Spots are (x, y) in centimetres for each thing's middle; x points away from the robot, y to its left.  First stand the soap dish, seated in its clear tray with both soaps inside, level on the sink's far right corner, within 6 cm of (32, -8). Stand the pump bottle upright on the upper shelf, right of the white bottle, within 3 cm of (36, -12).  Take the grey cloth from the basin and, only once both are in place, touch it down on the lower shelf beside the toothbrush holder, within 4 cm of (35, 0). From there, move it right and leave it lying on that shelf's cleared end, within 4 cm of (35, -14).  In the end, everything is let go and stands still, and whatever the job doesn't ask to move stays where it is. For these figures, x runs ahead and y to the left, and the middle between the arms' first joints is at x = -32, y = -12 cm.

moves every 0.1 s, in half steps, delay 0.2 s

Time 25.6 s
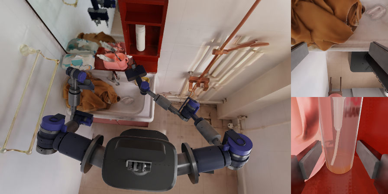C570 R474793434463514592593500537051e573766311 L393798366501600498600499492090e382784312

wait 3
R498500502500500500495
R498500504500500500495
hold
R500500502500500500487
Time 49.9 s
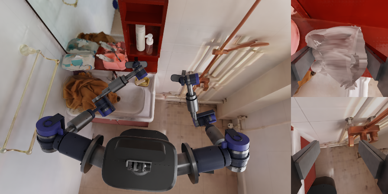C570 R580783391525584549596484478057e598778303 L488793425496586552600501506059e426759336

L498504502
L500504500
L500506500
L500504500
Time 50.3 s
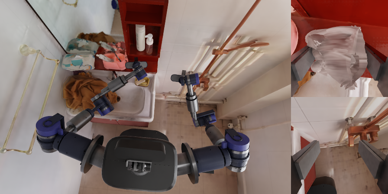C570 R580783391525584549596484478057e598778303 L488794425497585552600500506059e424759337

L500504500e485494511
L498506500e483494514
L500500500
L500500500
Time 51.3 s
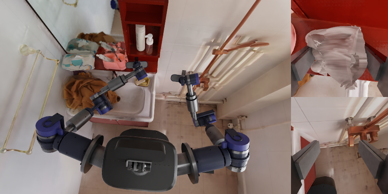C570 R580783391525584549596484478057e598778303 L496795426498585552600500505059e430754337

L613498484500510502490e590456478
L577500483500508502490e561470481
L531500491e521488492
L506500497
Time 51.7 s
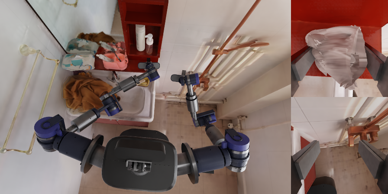C570 R580783391525584549596484478057e598778303 L516795423501585553600500498059e443748335

hold
hold
hold
hold
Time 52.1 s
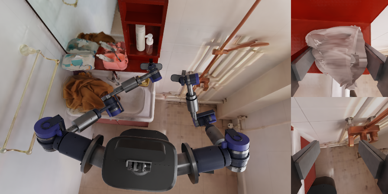C570 R580783391525584549596484478057e598778303 L517795423501585552600500498059e445747334

hold
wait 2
L500500500500500500532
L500500500500500500532
L500500500500500500521
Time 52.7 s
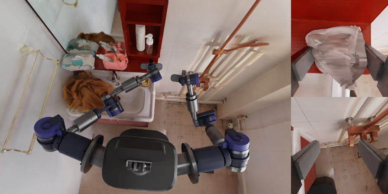C570 R580783391525584549596484478057e598778303 L517795423501585553600500498068e445747334

hold
hold
hold
L499480488
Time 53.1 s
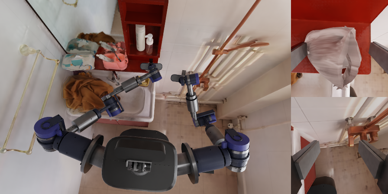C570 R580783391525584549596484478057e598778303 L517795423501585553600500498090e445747334

L500462476
L499452468
L497448464502502500500e478498518
L490444455508504499500e462508522
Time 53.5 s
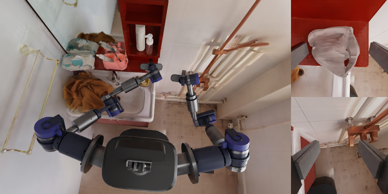C570 R580783391525584549596484478057e598778303 L516788418501585552600501498090e444748334

L479442448510504499500
L477444442512506499500
L475444440512506499500
L477448444510506499500e467506515
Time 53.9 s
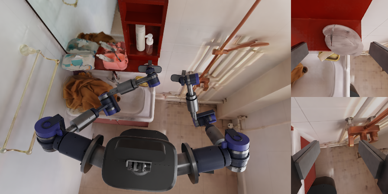C570 R580783391525584549596484478057e598778303 L513776407503582558600500494090e438751336

L479452450512506501500e468496523
L486474475506502501500
L496496496
hold
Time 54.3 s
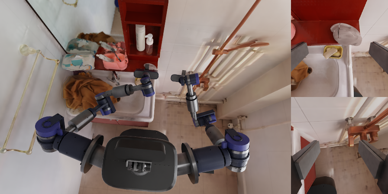C570 R580783391525584549596484478057e598778303 L509767397505577563600501491090e433753337

hold
hold
hold
hold
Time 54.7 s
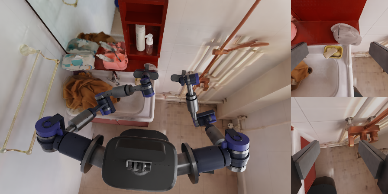C570 R580783391525584549596484478057e598778303 L509767397505577563600501491090e433753337

hold
hold
hold
hold
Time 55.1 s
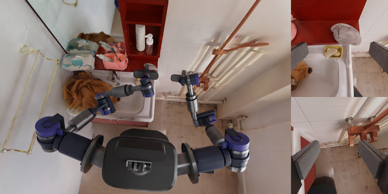C570 R580783391525584549596484478057e598778303 L509767397505577563600501491090e433753337

hold
hold
hold
hold
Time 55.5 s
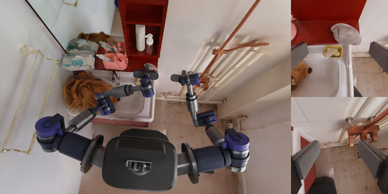C570 R580783391525584549596484478057e598778303 L509767397505577563600501491090e433753337

done
